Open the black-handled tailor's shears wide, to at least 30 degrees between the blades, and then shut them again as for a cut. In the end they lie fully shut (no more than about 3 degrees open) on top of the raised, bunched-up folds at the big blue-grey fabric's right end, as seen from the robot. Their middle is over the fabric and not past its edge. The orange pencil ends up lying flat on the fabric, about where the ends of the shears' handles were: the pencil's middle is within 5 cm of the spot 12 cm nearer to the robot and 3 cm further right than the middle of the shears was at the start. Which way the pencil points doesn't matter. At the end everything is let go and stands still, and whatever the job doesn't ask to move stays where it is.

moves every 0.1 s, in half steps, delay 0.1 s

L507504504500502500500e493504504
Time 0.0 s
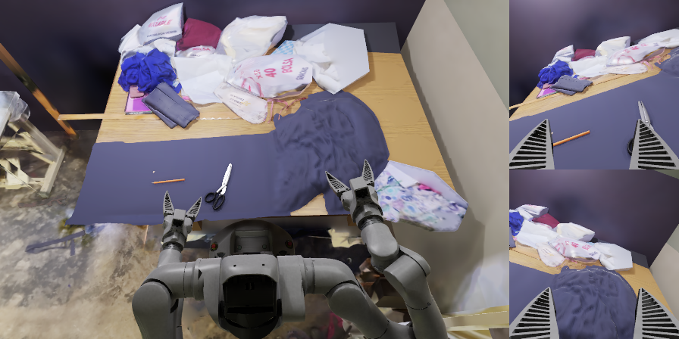C561 R573719376497538592594469516118e609736254 L426770374496535594596527493119e433733210

L527514510499510499500e473518512
L551526520496520496500e444534526
L570538529492528497500e417550547
L579544535490534501500e396558568
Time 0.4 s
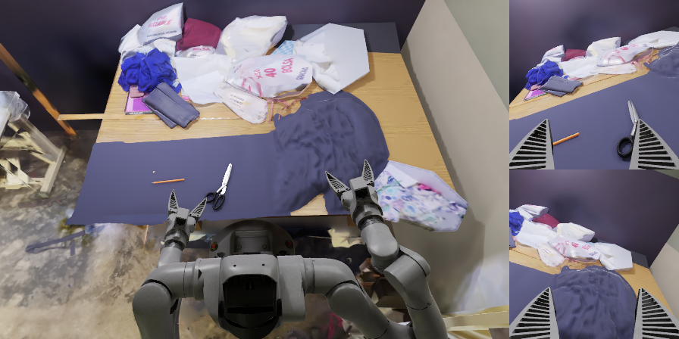C561 R573719376497538592594469516118e609736254 L433774377506537593595525484119e425737213

L574546539489540506500e381556587
L560546542487540510500e371546609
L538540544484538515500e371530626
L511530545484534521500e374508637
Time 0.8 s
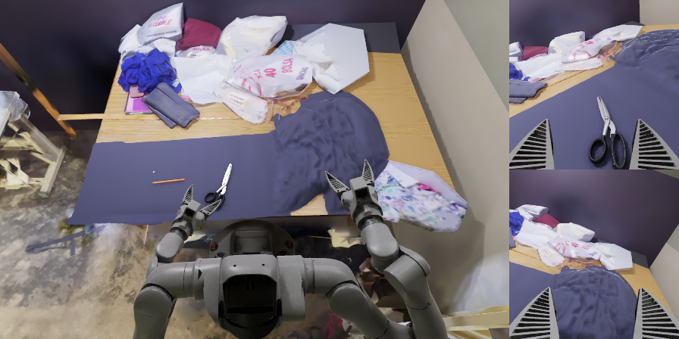C561 R573719376497538592594469516118e609736254 L447785383528547584587525457119e403746231

L481514552487528527500e384484638
L457500553487522530500e398464633
L440482553488516528500e413448620
L433468549493510527500e432440602
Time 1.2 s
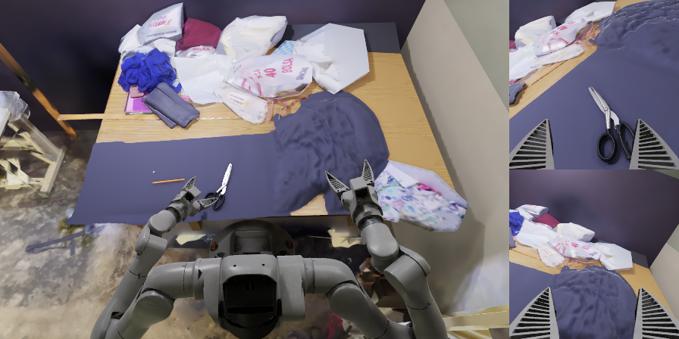C561 R573719376497538592594469516118e609736254 L443788392534561572573532439119e381743256

L436464540494504523500e449440580
L449466530494502517500e465450559
L466474519497500511500e480468536
L484486510e493486515
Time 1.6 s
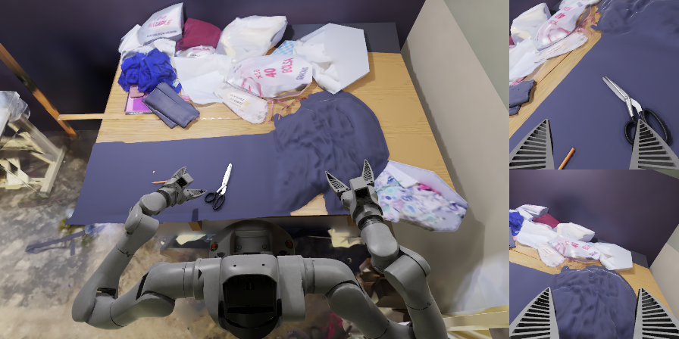C561 R573719376497538592594469516118e609736254 L431782399527569567565538435119e371733271

L494496503
hold
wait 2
L497502503e499500504
L498512507496500499500e500504514
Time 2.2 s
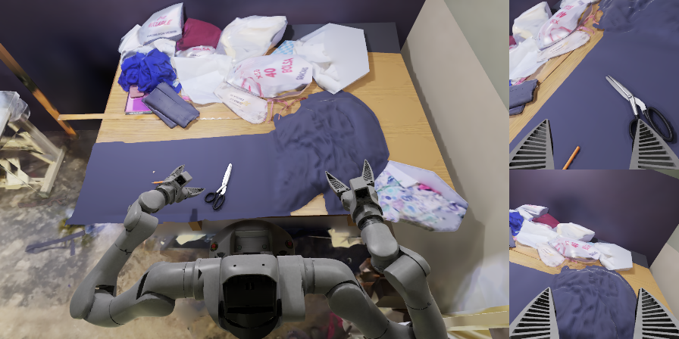C561 R573719376497538592594469516118e609736254 L431781399526569567565539435119e371732273

L501524516490500493500e501508530
L497534525486498491500e502510542
L500540531483498488500e503512555
L501542535480498488500e505510565
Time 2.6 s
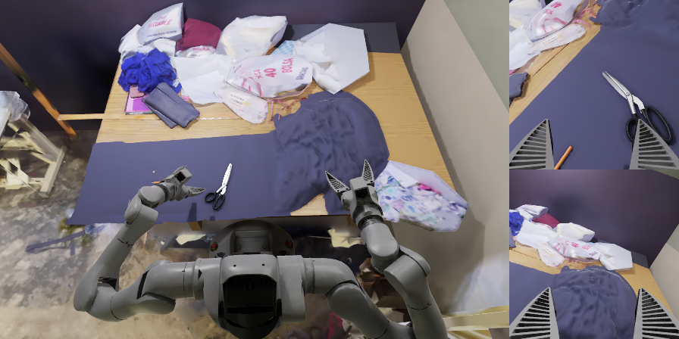C561 R573719376497538592594469516118e609736254 L431788402530574561567529432119e371733279

L502544540479498487500e507506576
L499540545476496487500e507498585
L499536545473496487500e509490592
L494526545473496490500e509480595
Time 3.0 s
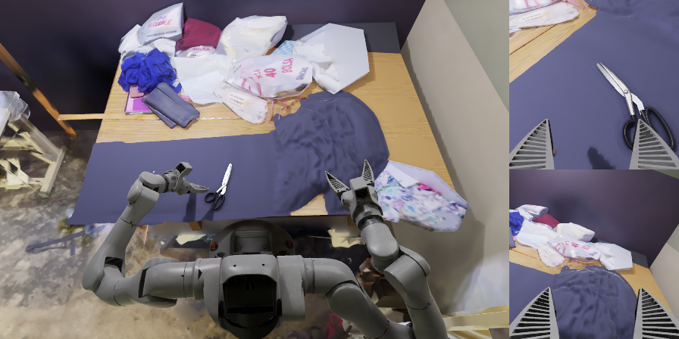C561 R573719376497538592594469516118e609736254 L433801407537581546570509429119e372734294

L488516545473496490500e510470593
L480506545475492491500e510460591
L470494546475490494500e512452586
L463482542476490495500e512444581
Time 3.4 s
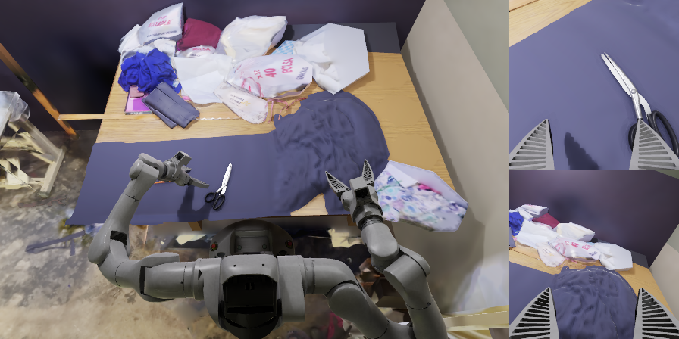C561 R573719376497538592594469516118e609736254 L431808413541586529572488431119e375728312

L453468546480486497500e512440569
L447462540483484497500e510438560
L447456535486484497500e509438550
L449452530487484498500e509440541
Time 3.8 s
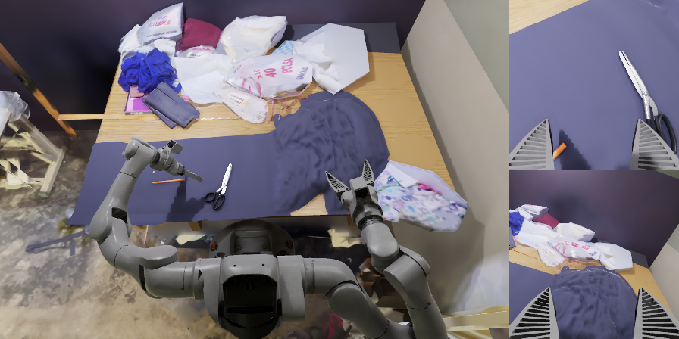C561 R573719376497538592594469516118e609736254 L423805418542589518577476441119e377717326

L452452528490484498500e509446535
L457456525493486498500e508454526
L469466517496490499500e505466517
L480476511e503480509
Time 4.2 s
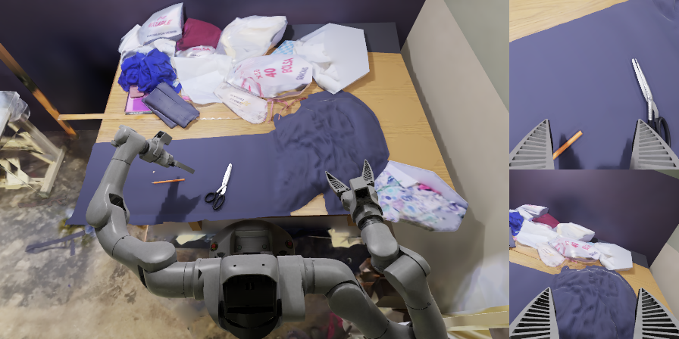C561 R573719376497538592594469516118e609736254 L414798422541590515582471451119e379708332

L493490504e501492504
hold
hold
hold
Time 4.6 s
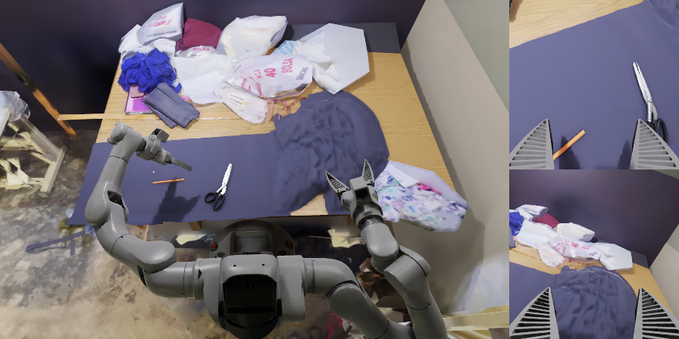C561 R573719376497538592594469516118e609736254 L412795423541590515583470452119e379706333

hold
Le501498504
L503504503500504503500e504494507
L506508506503512506500e507490513
L513508510504518507500e510486516
L514510512504522510500e512484519
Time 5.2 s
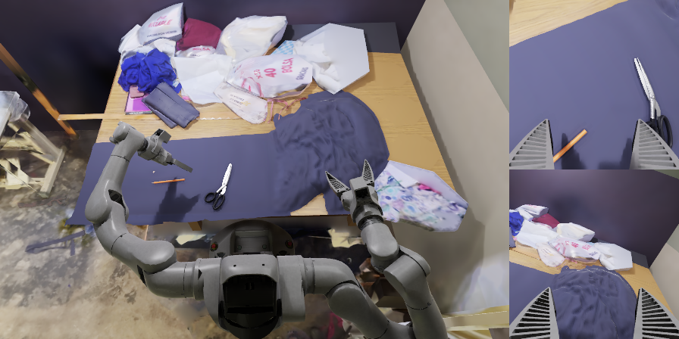C561 R573719376497538592594469516118e609736254 L412798422539591513581473448119e380705335

L515510516506526511500e514480520
L514512517508530511500e514476520
L511512517510532513500e514472520
L507512516508532514500e515468521
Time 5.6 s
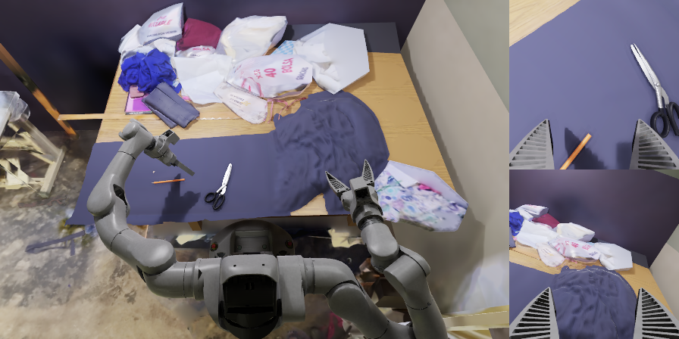C561 R573719376497538592594469516118e609736254 L415803424532594508570482430119e383700339

L504510516508534514500e518466521
L501508516510536513500e517464520
L493508513510536513500e517462517
L484506510507534513500e515462516
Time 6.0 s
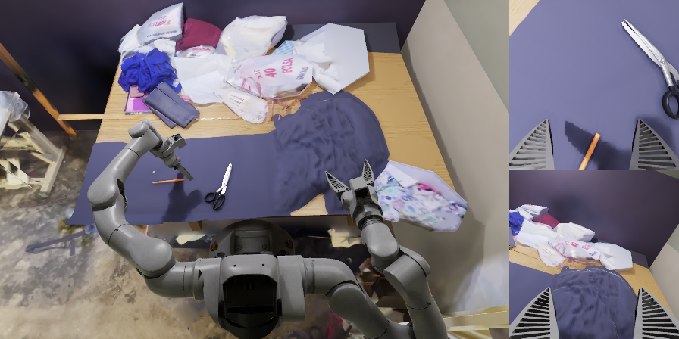C561 R573719376497538592594469516118e609736254 L413809423524597504552491415119e386694343

L480502508507532513500e515462513
L474502505507530510500e513462510
L469498502506528509500e511462506
L465494501506526509500e508462503
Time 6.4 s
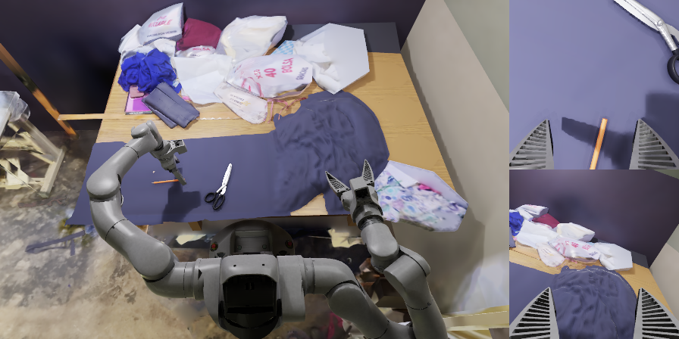C561 R573719376497538592594469516118e609736254 L407812421517599502535496406119e389688345

L463492497504522507500e506464500
L462490495506520506500e504466499
L460488494504518504500e503468497
L466484494503514503500e503472497
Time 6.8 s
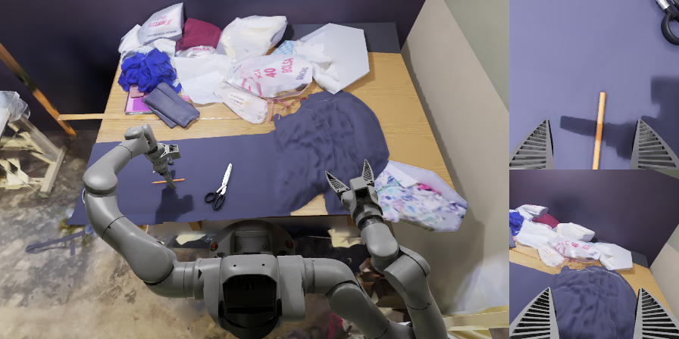C561 R573719376497538592594469516118e609736254 L398813418511599501521499402119e390682345

L468486495503512503500e503478497
L473488495503508503500e501482496
L483490497501506501500e500486497
L494494500e501492499
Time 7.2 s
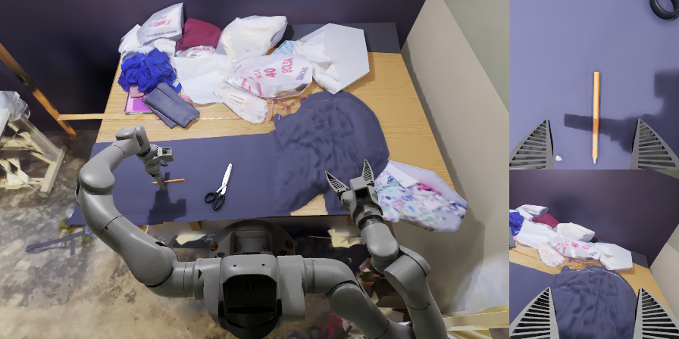C561 R573719376497538592594469516118e609736254 L391812416509600501514500401119e390678345

Le500496500
hold
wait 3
R499500501e500502503
R493498504501496504500e500504506
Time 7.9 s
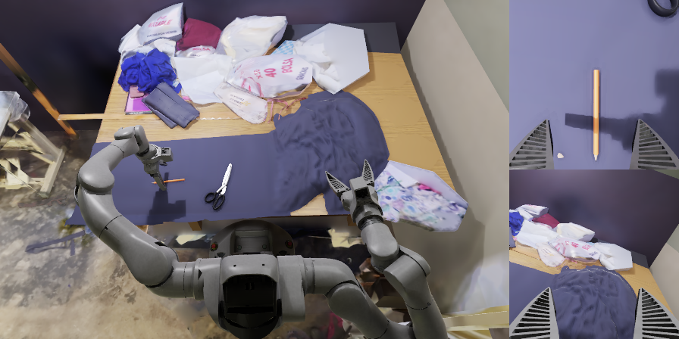C561 R573719376497538592594469516118e609736254 L390811416509600501513500401119e390678345

R481498510500492508500e498512513
R479494515500492514500e501514524
R471490519500488517500e500518531
R464488524503484520500e497524537
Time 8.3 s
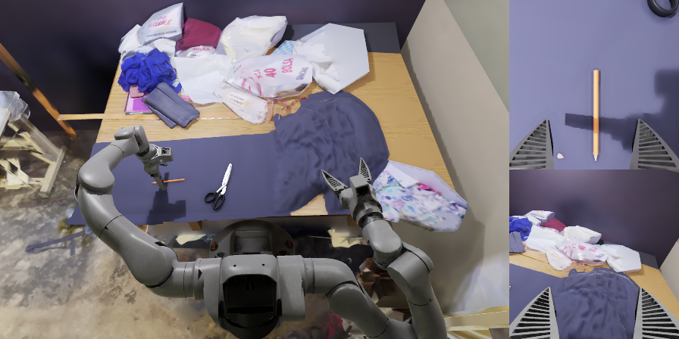C561 R569719378489538592595477522118e609738257 L390811416509600501512500401119e390678345

R459486526501482521500e495530544
R452484528501478524500e496528551
R444486529500476525500e494528556
R442486529498474527500e492528561
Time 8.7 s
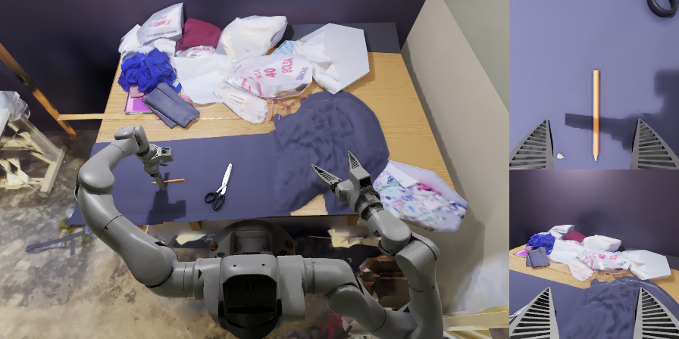C561 R558718383469535588593493536118e608744266 L390811416509600501512500401119e390678345

R439486529498472527500e492526566
R433488529495470527500e491524571
R429490527494468525500e489520575
R429492527494466525500e488516576
